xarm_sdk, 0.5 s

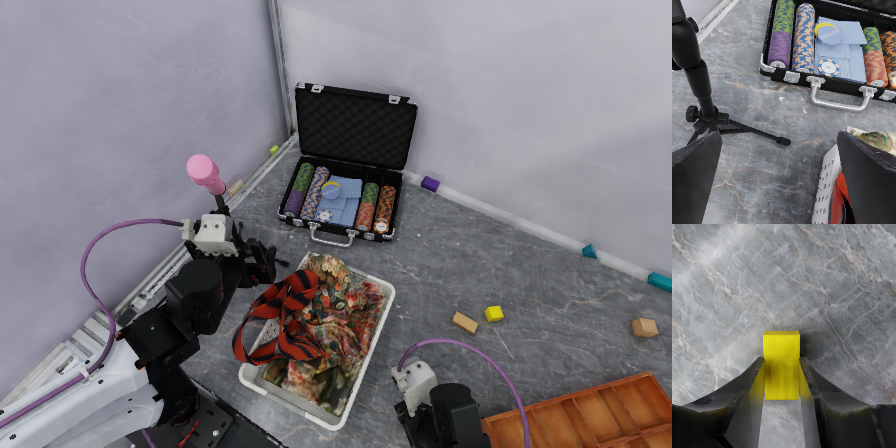R 199 -88 23, 28 47 -84, 85 -52 -1, 24. L 284 327 176, 91 34 -23, 39 -90 18, 84. Camera 65 -2 786, 48 29 -83, 52 -86 0
right.set_servo_cartesian([199.3, -88.1, 22.5, -179.4, -33.3, 58.1])
right.set_gripper_position(243)
left.set_servo_cartesian([283.6, 326.5, 176.1, 141.7, -72.9, 60.2])
left.set_gripper_position(850)

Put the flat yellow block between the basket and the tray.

right.set_servo_cartesian([201.8, -84.4, 22.7, -179.5, -33.9, 56.8])
right.set_gripper_position(0)
left.set_servo_cartesian([283.6, 326.5, 176.2, 141.6, -72.9, 60.3])
